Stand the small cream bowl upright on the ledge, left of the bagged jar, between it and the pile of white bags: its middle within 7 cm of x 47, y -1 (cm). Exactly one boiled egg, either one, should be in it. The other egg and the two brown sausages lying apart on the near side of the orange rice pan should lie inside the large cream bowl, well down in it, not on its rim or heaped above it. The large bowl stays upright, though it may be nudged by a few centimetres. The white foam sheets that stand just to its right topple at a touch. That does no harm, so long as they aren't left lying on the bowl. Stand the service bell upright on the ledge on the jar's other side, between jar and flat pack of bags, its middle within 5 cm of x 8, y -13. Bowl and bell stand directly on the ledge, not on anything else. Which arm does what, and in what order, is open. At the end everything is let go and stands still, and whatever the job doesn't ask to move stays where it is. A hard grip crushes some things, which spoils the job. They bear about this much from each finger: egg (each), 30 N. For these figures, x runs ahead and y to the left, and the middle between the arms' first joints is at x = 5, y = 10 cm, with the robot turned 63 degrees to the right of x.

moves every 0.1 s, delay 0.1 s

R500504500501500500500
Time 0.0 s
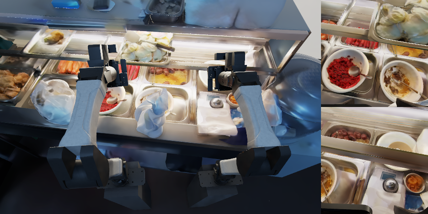C557 R561657378497570571600499505073 L450641375498567574600498505074

R501509500502500500500
R502521501505501500500
R503536500505501500500
R504548501506501500500
R504550505509502500500
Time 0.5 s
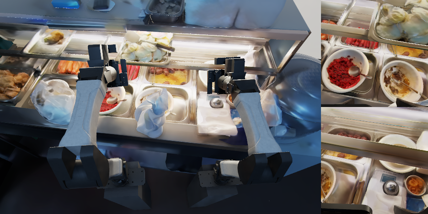C557 R561662378497566575600499505073 L450641375498567574600498505074

R504534507509502500500
R506530510511502500500
R508529512514503500500
R508531508512503500500
R510538506510504500500
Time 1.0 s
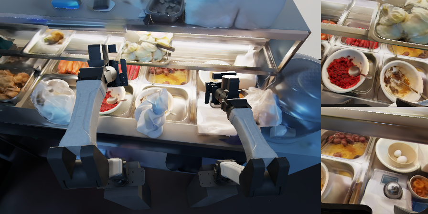C557 R562678378497558582600499504073 L450641375498567574600498505074

R512537510512504500500
R512533509511504500500
R516534509511506500500
R519532512512506500500
R521535512511507500500
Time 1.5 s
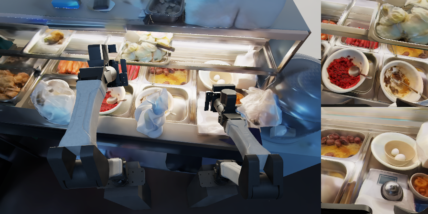C557 R565691380501547588600499500073 L450641375498567574600498505074

R523536510507507500500
R520528509506506500500
R519519508506506500500
R516517506504505500500
R513520502502505500500
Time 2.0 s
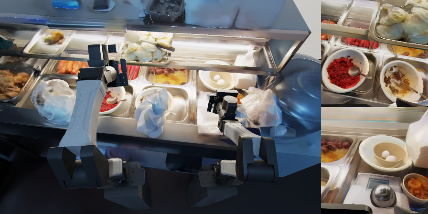C557 R573699385508538592600499491073 L450641375498567574600498505074

R510522498499504501500
R509524495498504501500
R510525494497504501500
R510526493497504501500
R510528492496504502500
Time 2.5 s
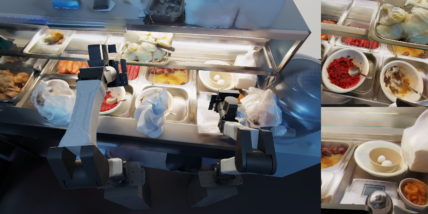C557 R576700388511532594599499488073 L450641375498567574600498505074

R509527492496504502500
R506525492495503502500
R504523491495502502500
R503522490495502502500
R502523489494502502500
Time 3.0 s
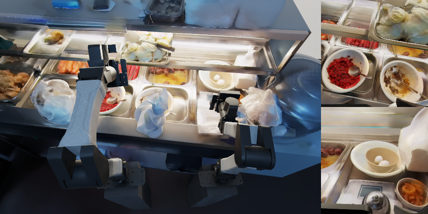C557 R578701389513531594599499487073 L450641375498567574600498505074

R501524489493502502500
R501525488493502502500
R501522489494501502500
R501515493496501502500
R501505498
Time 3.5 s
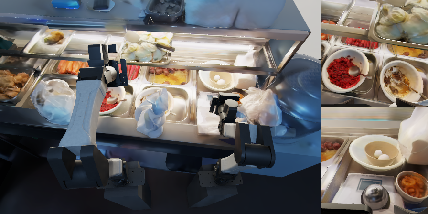C557 R578706387514535593599500486073 L450641375498567574600498505074

hold
hold
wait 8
R502500507499500500500
R503502514
R506504524498500500489
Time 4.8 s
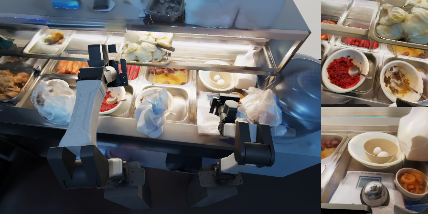C557 R579708387514537592599500485073 L450641375498567574600498505074

R507502529498500500489
R507500529499500500500
R505499522499500500507
R503504515498500500491
R502507511497500500491
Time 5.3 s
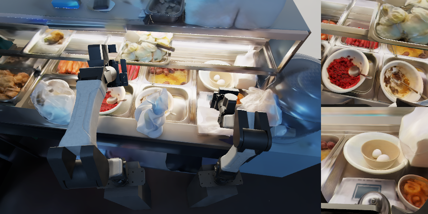C557 R581709396514538591599500484060 L450641375498567574600498505074

R502508511
R502506511
R502505511
R501504510
R501503509
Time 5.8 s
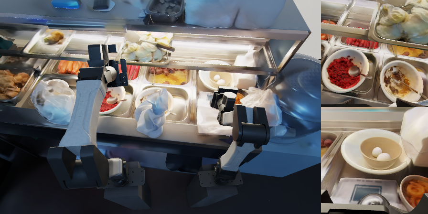C557 R581713399514541590599500484055 L450641375498567574600498505074

R501502509
R501499509
R501496509
R501494508
R501493508
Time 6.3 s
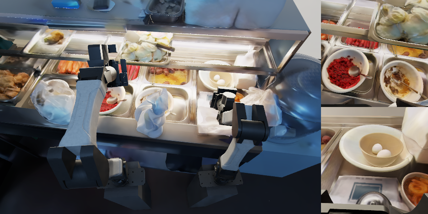C557 R581715399514543589599500484055 L450641375498567574600498505074

R501494507
R501494507
R501495506
R500497504
hold
hold
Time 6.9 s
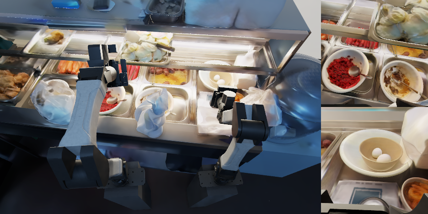C557 R581713401514540590599500484055 L450641375498567574600498505074

hold
R499501500499500500460
R499500500500500500460
R499501500500500500460
R500501499499500500481
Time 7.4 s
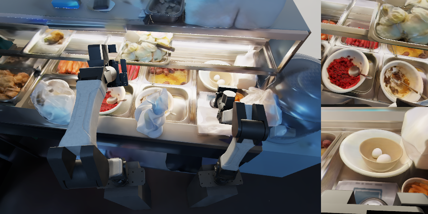C557 R581713402514540590599500484014 L450641375498567574600498505074

R500501499499500500491
R500501499499500500491
R500501499499500500491
hold
hold
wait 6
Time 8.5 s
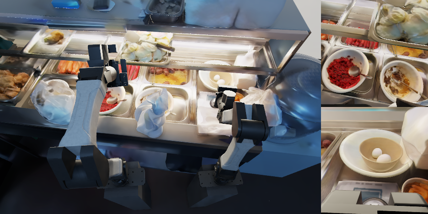C557 R581713402514541590599500484009 L450641375498567574600498505074

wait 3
R500496499501500500491
R500491498
R499477498503500499491
R498463497505500499491
R488448489506497499491
R480438484507495499491
R471445479506492499491
R465461474502491500491
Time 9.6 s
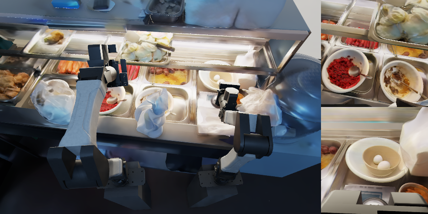C557 R579699398513537592599500486009 L450641375498567574600498505074

R465480470497490500491
R474496473494493500491
R473501471494492500491
R470502469495490500491
R465499465497487500491
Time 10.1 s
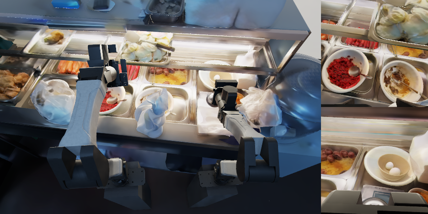C557 R568688390503538593600500496009 L450641375498567574600498505074

R471498472499489500491
R470500472499487500491
R467505471499485500491
R461507465498483500491
R468506472499485500491
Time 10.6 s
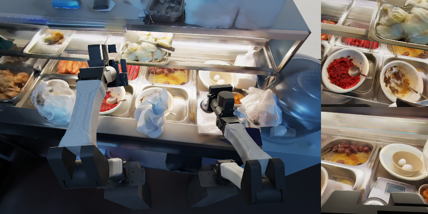C557 R557686379491539591600500509009 L450641375498567574600498505074

R468505473500485500491
R467506471500484500491
R461507466500482500491
R468506472500485500491
R470506473500485500491
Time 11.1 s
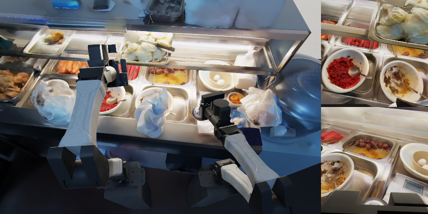C557 R545686368475540588596501527009 L450641375498567574600498505074

R469507472500485499491
R464508467500483499491
R472507473500487500491
R476510475500488500491
R476513474499489500491
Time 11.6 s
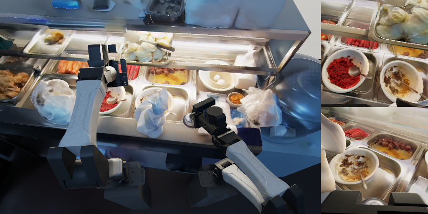C557 R532686357457540581589500546009 L450641375498567574600498505074

R474514473499488500491
R480519480500492500491
R490523489500497501491
R496524495501500501491
R496517499503500503491
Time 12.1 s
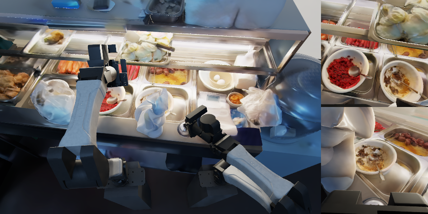C557 R525694348449545573581499558009 L450641375498567574600498505074

R494504503505500505491
R493499505506500506491
R493499506506500506491
R494502505506500506491
R495505504505500505491
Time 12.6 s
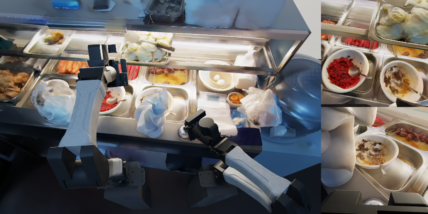C557 R525698347449546573581499558009 L450641375498567574600498505074

R495504504504500505491
R495505503503500504491
R496505502503500504491
R496504501502500503491
R497504501502500503491
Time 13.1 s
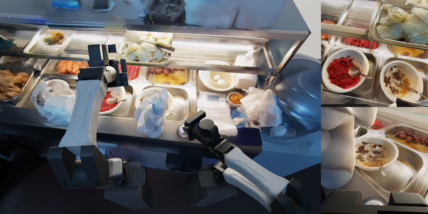C557 R525699348448542574581499558009 L450641375498567574600498505074

R497504500501500503491
R497505500501500503491
R497505500501500503491
R498504500
R499504499
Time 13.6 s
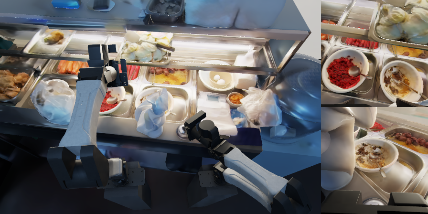C557 R524699349447540575581499558009 L450641375498567574600498505074

R499504498
R500504498
R500504498
R501504498
R501504498
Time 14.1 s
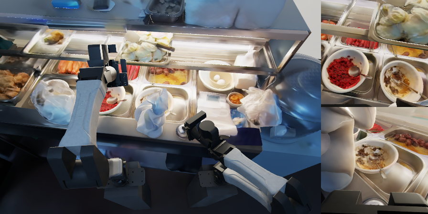C557 R524699349447538575582500558009 L450641375498567574600498505074

R501504498
R501504498
R501504498
R501504498499500499521
R501504498499500499521
R501503498499500499520
hold
R501498501
R501498501
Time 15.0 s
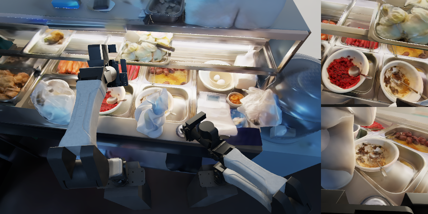C557 R524700348447539575582501558030 L450641375498567574600498505074

R500498501
hold
R501492501
R502486501501501500500
R508473506503503501509
R513462512505506502509
R522464523509510503507
R527470532512513504500
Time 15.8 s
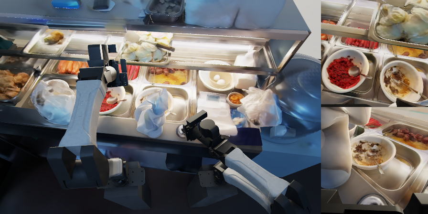C557 R527698349451542576584501554041 L450641375498567574600498505074

R528481533512513504500
R526484535514511504500
R525488536516511504500
R526491537516511503500
R527486538518511503500
